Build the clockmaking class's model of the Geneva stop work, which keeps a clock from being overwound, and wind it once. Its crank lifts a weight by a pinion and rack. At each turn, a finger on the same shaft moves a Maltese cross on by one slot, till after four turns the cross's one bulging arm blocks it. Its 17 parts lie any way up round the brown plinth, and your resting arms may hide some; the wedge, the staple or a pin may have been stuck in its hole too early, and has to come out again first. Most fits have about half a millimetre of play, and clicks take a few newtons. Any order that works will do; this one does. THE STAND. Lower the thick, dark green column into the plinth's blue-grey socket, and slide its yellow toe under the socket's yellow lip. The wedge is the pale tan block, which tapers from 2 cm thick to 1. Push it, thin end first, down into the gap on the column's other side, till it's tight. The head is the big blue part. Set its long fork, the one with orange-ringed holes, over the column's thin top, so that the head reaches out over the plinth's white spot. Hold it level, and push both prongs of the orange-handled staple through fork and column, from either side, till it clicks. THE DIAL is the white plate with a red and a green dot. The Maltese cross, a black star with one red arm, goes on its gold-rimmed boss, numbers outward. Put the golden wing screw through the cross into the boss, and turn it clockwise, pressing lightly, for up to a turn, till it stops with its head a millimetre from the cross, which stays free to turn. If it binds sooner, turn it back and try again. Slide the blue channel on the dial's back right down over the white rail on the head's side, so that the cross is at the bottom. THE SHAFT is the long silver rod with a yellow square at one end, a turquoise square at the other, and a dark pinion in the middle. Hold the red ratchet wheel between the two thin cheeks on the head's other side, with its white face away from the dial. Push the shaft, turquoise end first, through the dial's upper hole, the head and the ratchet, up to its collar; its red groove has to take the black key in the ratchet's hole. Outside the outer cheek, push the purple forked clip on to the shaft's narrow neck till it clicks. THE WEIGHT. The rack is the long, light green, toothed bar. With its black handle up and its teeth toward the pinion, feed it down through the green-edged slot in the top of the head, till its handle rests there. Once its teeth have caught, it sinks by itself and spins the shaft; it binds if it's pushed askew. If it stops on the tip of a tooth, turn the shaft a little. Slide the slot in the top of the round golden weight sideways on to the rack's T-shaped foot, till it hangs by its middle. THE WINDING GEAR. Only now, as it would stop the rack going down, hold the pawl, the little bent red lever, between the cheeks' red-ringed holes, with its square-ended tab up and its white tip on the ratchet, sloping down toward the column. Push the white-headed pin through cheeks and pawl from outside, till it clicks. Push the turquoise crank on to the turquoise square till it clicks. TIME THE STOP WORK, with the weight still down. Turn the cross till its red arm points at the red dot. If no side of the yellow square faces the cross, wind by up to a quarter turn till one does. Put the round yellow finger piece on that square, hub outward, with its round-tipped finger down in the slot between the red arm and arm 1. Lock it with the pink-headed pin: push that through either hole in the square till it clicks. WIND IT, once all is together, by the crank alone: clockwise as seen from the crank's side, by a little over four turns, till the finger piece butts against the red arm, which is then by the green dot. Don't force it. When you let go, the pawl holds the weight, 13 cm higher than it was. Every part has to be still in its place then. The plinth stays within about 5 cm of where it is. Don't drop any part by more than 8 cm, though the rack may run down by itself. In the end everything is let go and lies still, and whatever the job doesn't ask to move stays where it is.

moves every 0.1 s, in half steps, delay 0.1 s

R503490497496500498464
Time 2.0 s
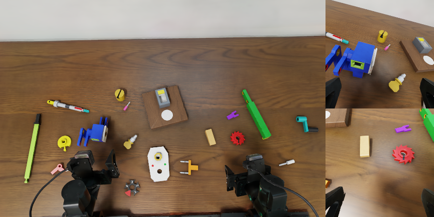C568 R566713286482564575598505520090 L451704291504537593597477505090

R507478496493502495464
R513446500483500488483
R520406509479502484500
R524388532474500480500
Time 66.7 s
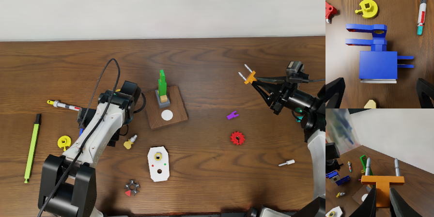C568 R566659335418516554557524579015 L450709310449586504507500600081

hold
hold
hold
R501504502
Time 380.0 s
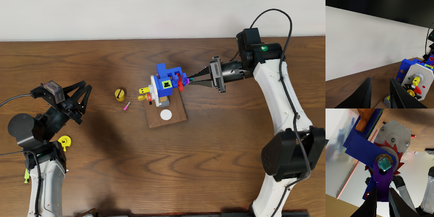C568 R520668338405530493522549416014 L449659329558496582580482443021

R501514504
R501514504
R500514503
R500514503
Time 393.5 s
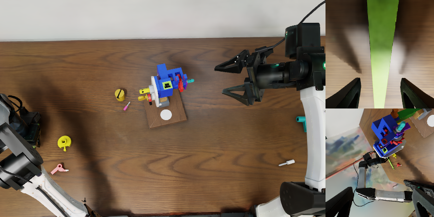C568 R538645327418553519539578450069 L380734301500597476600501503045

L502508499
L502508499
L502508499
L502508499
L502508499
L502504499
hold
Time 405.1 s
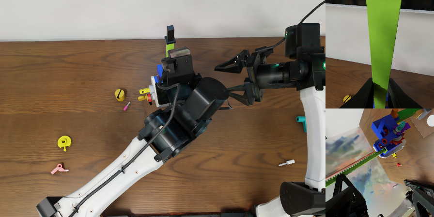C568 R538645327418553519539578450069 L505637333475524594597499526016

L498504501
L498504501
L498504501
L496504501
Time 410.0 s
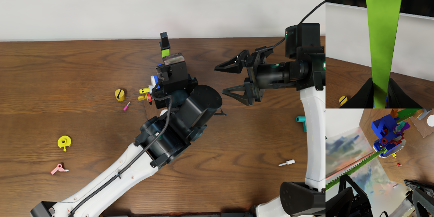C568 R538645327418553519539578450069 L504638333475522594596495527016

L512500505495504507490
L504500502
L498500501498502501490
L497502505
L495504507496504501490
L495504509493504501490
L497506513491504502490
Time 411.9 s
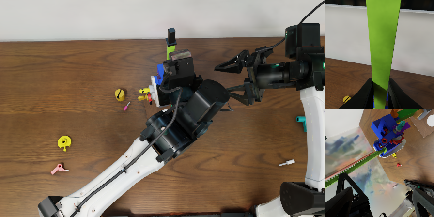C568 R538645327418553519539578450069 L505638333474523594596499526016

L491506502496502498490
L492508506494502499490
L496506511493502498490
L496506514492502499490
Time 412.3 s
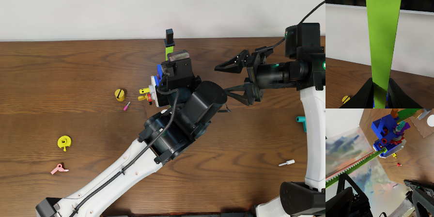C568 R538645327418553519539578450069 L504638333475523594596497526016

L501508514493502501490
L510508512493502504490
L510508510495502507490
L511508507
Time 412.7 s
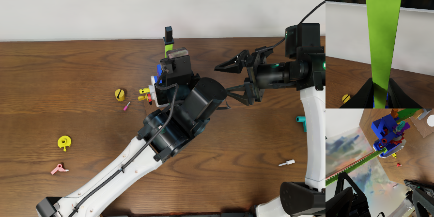C568 R538645327418553519539578450069 L504638334475525594597498526016

L507508502500502503490
L506506501
L506508501
L506510501
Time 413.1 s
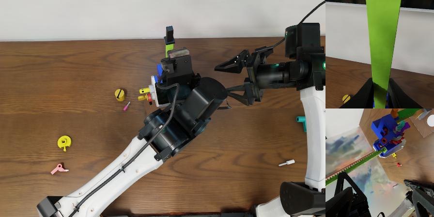C568 R538645327418553519539578450069 L505638334475525594597498526016

L506510501
L506510501
L504508502
L503508500
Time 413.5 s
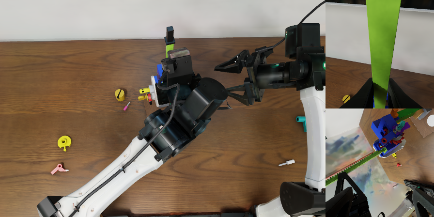C568 R538645327418553519539578450069 L505638334475524594597498526016

L503508500
L503508500
L503508500
L503508500
L503508500
L504508502
L503508500
L503504500
L504500499
L503496500
L503492500
L503488500
L503484500500500500490
L502480499
L500476497
L499476498
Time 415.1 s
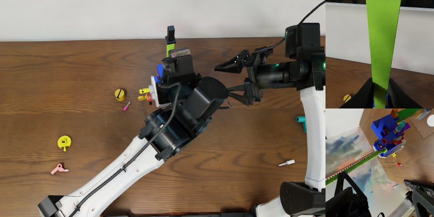C568 R538645327418553519539578450069 L505638334475525594597500526016

L499476498
L499478498
L499482498
L499482498
L499482496
L499482496
L499482498
L499482498
L499482498
L499482498
L499482498
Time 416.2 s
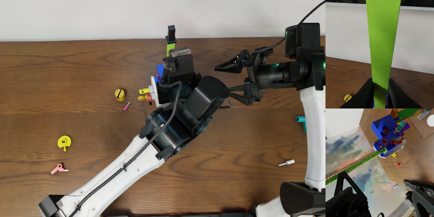C568 R538645327418553519539578450069 L505638334475526593597500526016

L499484498
L497484497505500496490
L497484497
L497486497
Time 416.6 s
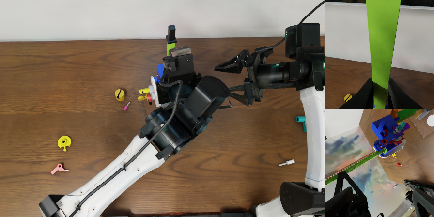C568 R538645327418553519539578450069 L505638334475526593597501525016

L496486498
L496486498
L496488498
L496488498
L496488498
L497488497
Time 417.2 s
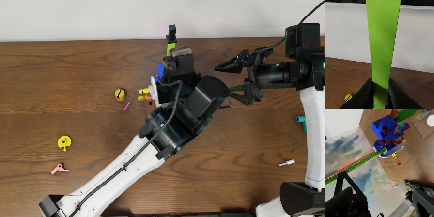C568 R538645327418553519539578450069 L505638334475526593597502525016

L497490497
L496490498
L496490498
L496492498
L499496498
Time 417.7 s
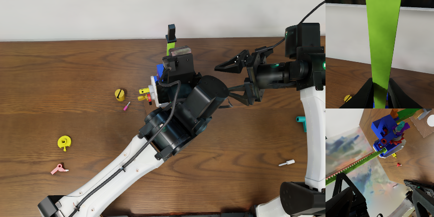C568 R538645327418553519539578450069 L505637334476525594597500525016

hold
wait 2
L496502501
L494504502
L494506502
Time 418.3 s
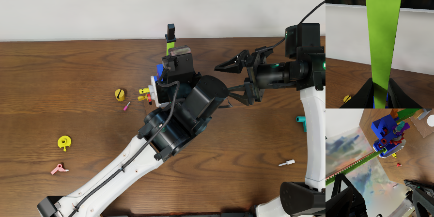C568 R538645327418553519539578450069 L505636334476524594597499525016

L496510501
L498514501
L498516501
L498516501
L498516501
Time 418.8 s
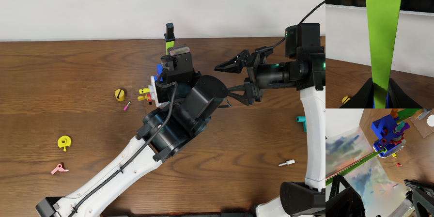C568 R538645327418553519539578450069 L505635334476524594597498525016

L498514501
L498508501
L498504501
hold
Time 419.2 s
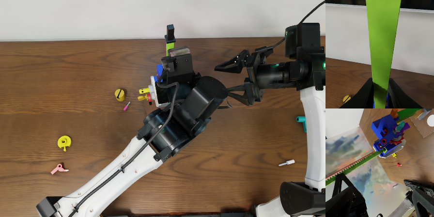C568 R538645327418553519539578450069 L504637334476525594597499525016

hold
L498504501
L497506500
L497504500
hold
L499496498
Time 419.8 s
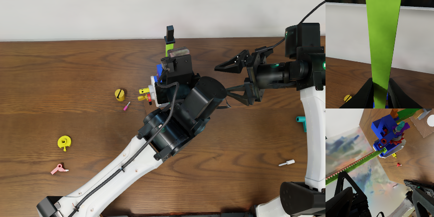C568 R538645327418553519539578450069 L504638334476525594597500525016

L500496500
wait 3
L502500499
L503504497
L503506497
L503506497
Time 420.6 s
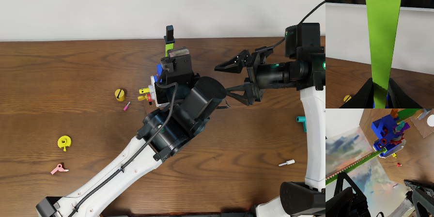C568 R538645327418553519539578450069 L504638334476525594597500525016

L503508497
L503508497
L503508497
L503510497
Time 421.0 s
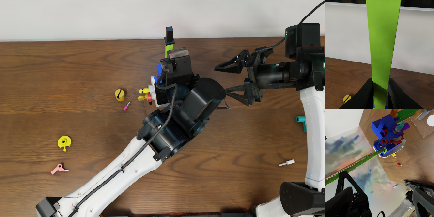C568 R538645327418553519539578450069 L504638334476525594597499525016

L503512497
L503512497
L503510497
L502510499
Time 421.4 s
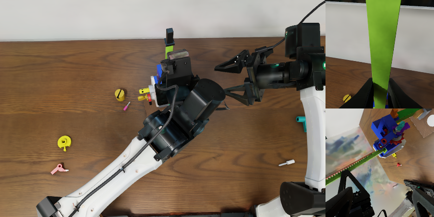C568 R538645327418553519539578450069 L504640334476525594597500525016

L502510499
L502510499
L502508499
L502508499
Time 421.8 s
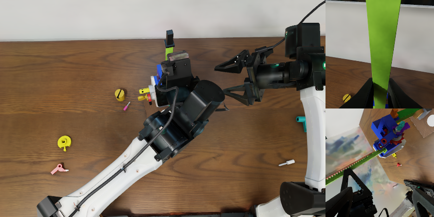C568 R538645327418553519539578450069 L504641334476525594597500525016

L499508498
L499508498
L499508498
L500510500
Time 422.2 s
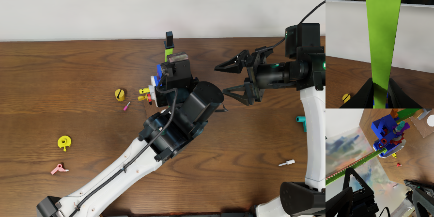C568 R538645327418553519539578450069 L504642334476525594597499525016

L500510500
L500512500
L500510500
L500510500
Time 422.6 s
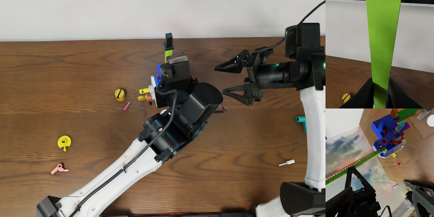C568 R538645327418553519539578450069 L504644334476525594597499525016

L500510500
L500510500
L500506500
hold
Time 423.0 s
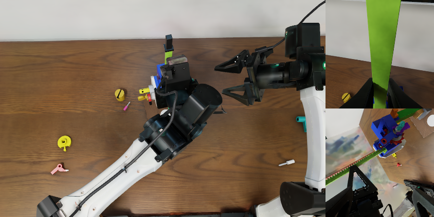C568 R538645327418553519539578450069 L504645334476525594597499525016

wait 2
L502506499
L503510497
L503512497
L503512497
L503512497
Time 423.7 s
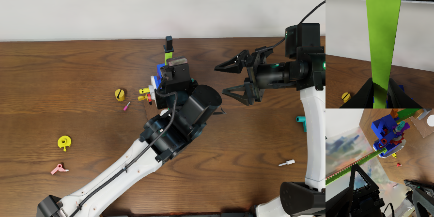C568 R538645327418553519539578450069 L504646334476525594597500525016

L503512497
L503512497
L503512497
L502512499
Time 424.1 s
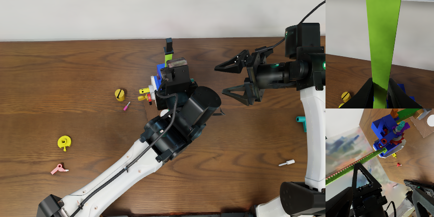C568 R538645327418553519539578450069 L504648334476525594597500525016

L499512498
L500514500
L500514500
L500512500
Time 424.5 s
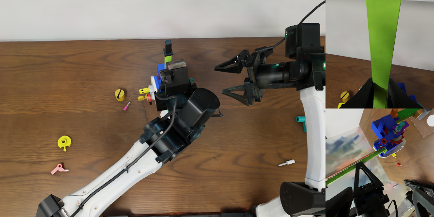C568 R538645327418553519539578450069 L504649334476524594597499525016

L500510500
L500508500
L500506500
L500504500
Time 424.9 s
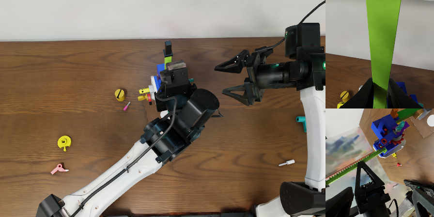C568 R538645327418553519539578450069 L504650334476525594597499525016

L500504500
L500504500
L500504500
hold
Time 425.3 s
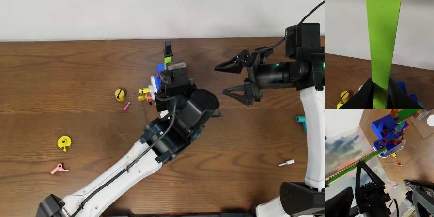C568 R538645327418553519539578450069 L504650334476525594597499525016

hold
hold
hold
hold
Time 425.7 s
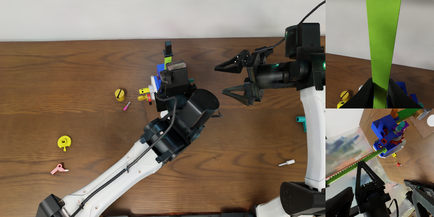C568 R538645327418553519539578450069 L504650334476525594597499525016

hold
hold
hold
hold
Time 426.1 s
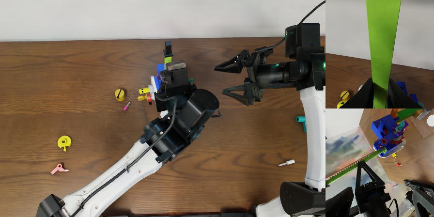C568 R538645327418553519539578450069 L504650334476525594597499525016

hold
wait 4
L502502499500500500526
L500502500500500500526
L500500500500500500519
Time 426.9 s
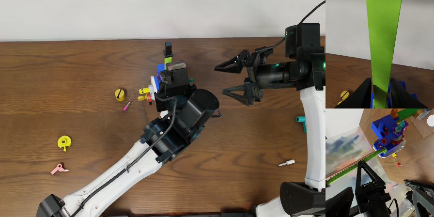C568 R538645327418553519539578450069 L504650334476525594597499525030

L501500502
L503498500
hold
hold
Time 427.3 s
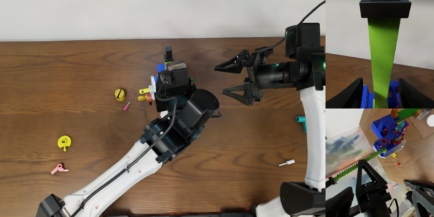C568 R538645327418553519539578450069 L504650334476525594597500525040

hold
hold
hold
hold
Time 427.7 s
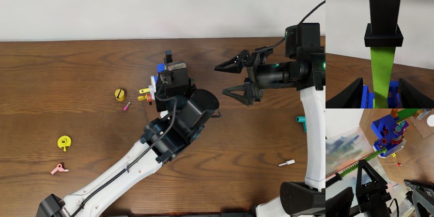C568 R538645327418553519539578450069 L504650334476525594597500525040

hold
hold
hold
hold
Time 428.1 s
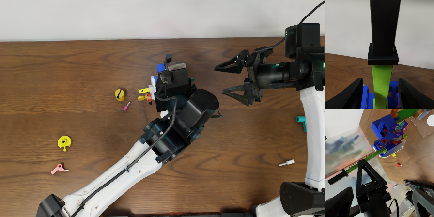C568 R538645327418553519539578450069 L504651334476525594597500525040

hold
hold
hold
hold
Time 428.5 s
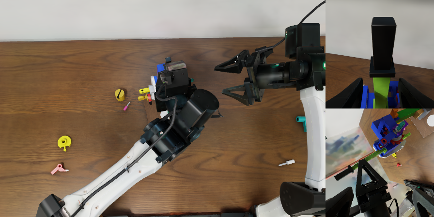C568 R538645327418553519539578450069 L504651334476525594597500525040

hold
hold
hold
hold
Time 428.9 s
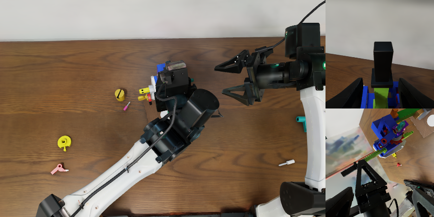C568 R538645327418553519539578450069 L504650334476525594597499525040

hold
hold
hold
hold
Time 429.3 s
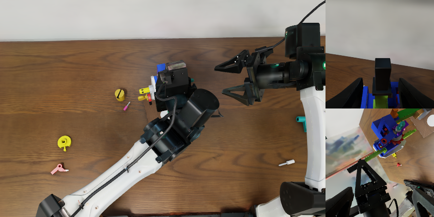C568 R538645327418553519539578450069 L504650334476525594597499525040

hold
hold
hold
hold
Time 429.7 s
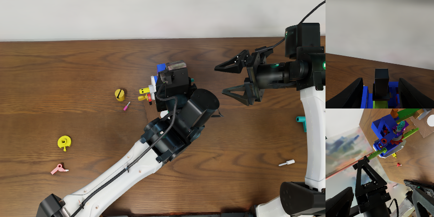C568 R538645327418553519539578450069 L504650334476525594597499525040

hold
hold
hold
hold
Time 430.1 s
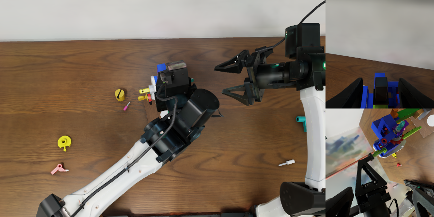C568 R538645327418553519539578450069 L504650334476525594597499525040

hold
hold
hold
hold
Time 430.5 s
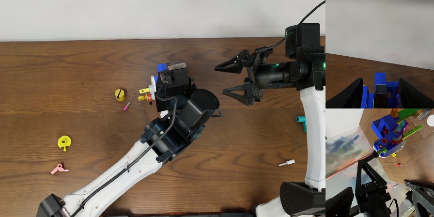C568 R538645327418553519539578450069 L504650334476525594597499525040

hold
hold
hold
hold
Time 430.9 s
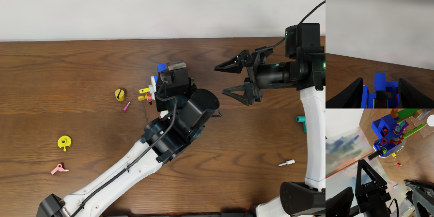C568 R538645327418553519539578450069 L504650334476525594597499525040

hold
hold
hold
hold
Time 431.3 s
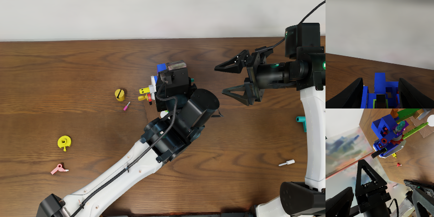C568 R538645327418553519539578450069 L504650334476525594597499525040

hold
hold
L500500497500500500516
L502500496500500500516
